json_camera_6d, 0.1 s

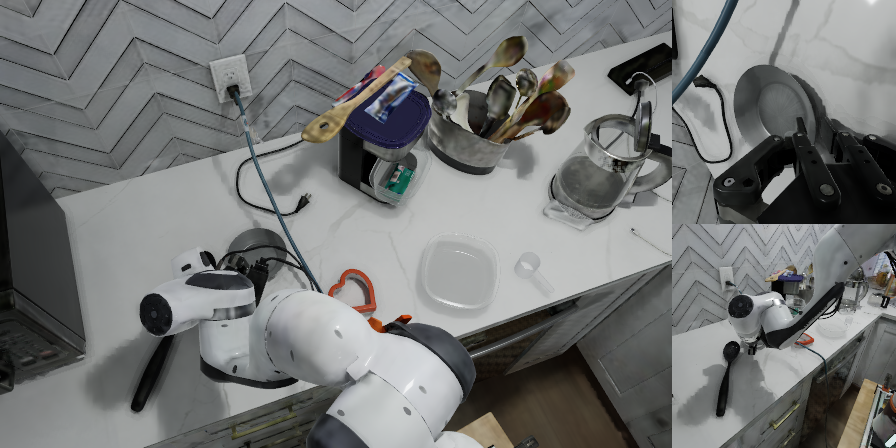R -198 118 1212, 28 -7 96, -33 93 16, 23. Camera 1138, 0 -50 -87
{"arm": {"position": [-0.198, 0.118, 1.212], "rotation": [0.902, 0.363, -0.232, -0.332, 0.929, 0.163], "gripper": 0.023}}

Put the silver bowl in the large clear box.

{"arm": {"position": [-0.203, 0.118, 1.217], "rotation": [0.905, 0.367, -0.214, -0.340, 0.928, 0.156], "gripper": 0.023}}
